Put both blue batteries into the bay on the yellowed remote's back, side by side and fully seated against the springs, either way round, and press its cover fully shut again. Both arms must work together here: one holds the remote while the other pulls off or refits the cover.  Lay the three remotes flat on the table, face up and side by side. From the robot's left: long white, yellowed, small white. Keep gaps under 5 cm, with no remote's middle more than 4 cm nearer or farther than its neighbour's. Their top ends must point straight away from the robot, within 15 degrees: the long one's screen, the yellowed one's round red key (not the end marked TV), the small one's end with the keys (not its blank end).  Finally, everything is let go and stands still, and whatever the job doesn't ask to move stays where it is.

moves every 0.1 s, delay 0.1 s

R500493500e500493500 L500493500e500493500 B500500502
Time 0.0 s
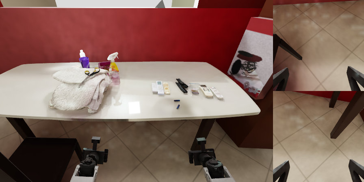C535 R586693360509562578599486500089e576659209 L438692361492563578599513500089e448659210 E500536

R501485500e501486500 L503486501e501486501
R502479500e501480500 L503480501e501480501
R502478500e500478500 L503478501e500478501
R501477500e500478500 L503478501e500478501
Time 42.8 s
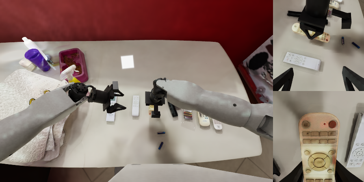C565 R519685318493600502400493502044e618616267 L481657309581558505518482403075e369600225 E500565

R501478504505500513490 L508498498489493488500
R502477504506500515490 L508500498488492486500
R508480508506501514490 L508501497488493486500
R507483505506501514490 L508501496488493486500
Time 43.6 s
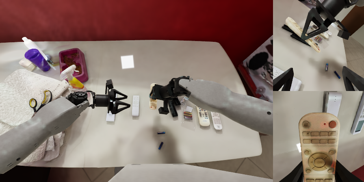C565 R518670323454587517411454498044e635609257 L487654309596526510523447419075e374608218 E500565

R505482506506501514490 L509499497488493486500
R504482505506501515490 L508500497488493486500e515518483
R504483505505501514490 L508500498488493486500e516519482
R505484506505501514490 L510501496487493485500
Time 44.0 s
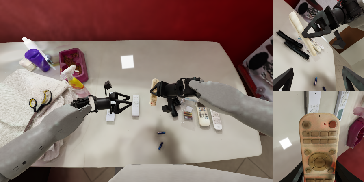C565 R518663326438575523422437494044e640606252 L489652310598511517520432429075e378613214 E500565

R504482508506501515490 L510501494487493485500
R505483508506501514490 L509501496487493486500
R504484507506501514490 L508500498488493486500
R504483507506501514490e504501486 L508500499488492486500
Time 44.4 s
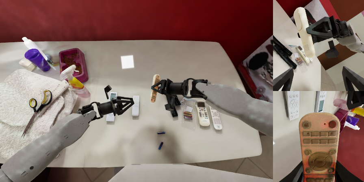C565 R518655328421554529441421488044e644605246 L492651309596491528509417446075e385620207 E500565

R504483507506501514490 L508500498488492486500
R503484505505501515490 L510500496488493486500
R503484506505501515490 L510499496488493486500
R501484506506501514490 L513497500488493486500
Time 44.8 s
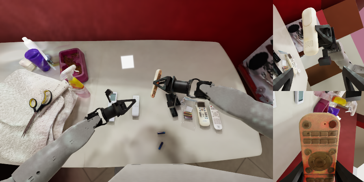C565 R518647331412533533460410481044e645606242 L495650309589479541496408460075e391626201 E500565

R500481507507501514490 L517495503488493486500e529518481
R500483507505501512490 L521493506493496491500e528517490
R499488505503500509490 L521492506498498496500
R500490504503500507490 L518492507
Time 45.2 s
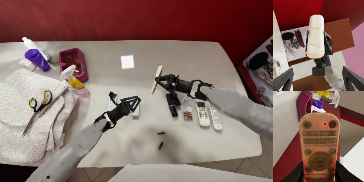C565 R519641333408514535476406475044e645607240 L500649312581472552485405472075e400631196 E500565

R500491504503501506490 L513493507
R501492503502501505490 L510493507
R500495502501500503490 L506495504
R500496502 L506497504
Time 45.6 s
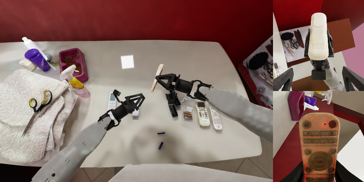C565 R519639334407506536483405473044e644608240 L504647314581472552485405472075e403634198 E500565

R500496502 L507498504
R500495501 L507498504
R500495501 L507498503
R500496501 L507499503
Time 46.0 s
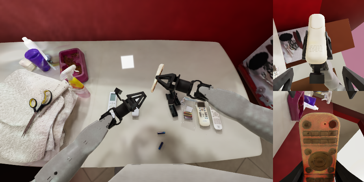C565 R519639334407506536484405472044e644609240 L506646316581471552485405471075e405635199 E500565

R500498501 L507498503
L505498501
L503499500
L502500499
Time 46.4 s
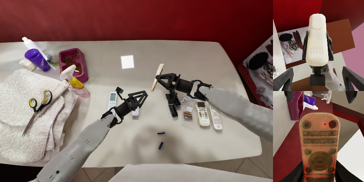C565 R519639334407505536484405472044e644609240 L508645316581471552485405471075e406635200 E500565

L502500500
L502500500
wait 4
L507496506499500499493
L512494511500500499493
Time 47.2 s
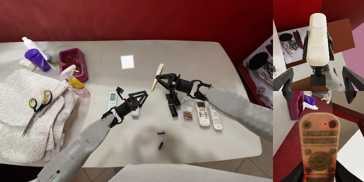C565 R519639334407505536484405472044e644609240 L508646317581472552485405471074e407636200 E500565

L512493510
L510492508500500499492
L508495506499500500492
L508496505
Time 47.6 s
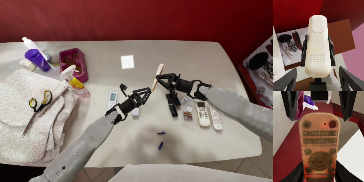C565 R519639334407505536484405472044e644609240 L513644320580471552485405471062e410638203 E500565

L507495505
L504497503
L503497502
L505498503
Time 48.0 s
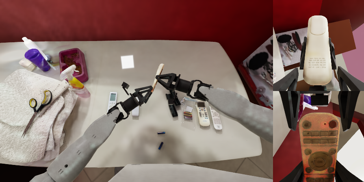C565 R519639334407505536484405472044e644609240 L515643322580471552485405471060e412639205 E500565

L506497503
L505496503
L503497502
L501498501500501499460
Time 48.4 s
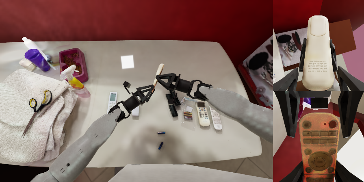C565 R519639334407505536484405472044e644609240 L517642323580471552485405471060e413639206 E500565

L501499501500501499460
L500499501500500500460
L499499500500500500460
L500498500500500500460
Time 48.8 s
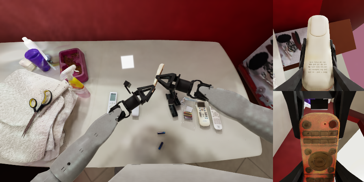C565 R519639334407505536484405472044e644609240 L517642323581471551484405471044e413640206 E500565

L499498500500500500460
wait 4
R500499500500500500520
R500499500500500500520
R500499500500500500518
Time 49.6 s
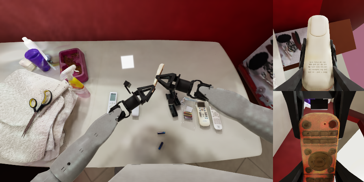C565 R519639334407505536484405472051e644609240 L517643323581471552485405472044e413640206 E500565

hold
hold
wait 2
R514498495
R528497489
